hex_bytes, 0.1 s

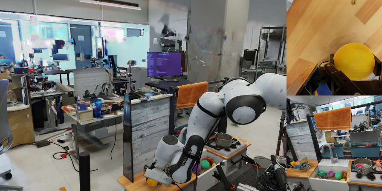R 50 719 974, -22 91 35, -94 -29 16, 62. Camera 860, 0 23 97, 100 0 0

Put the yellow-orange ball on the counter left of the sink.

8008008008017FE808C05
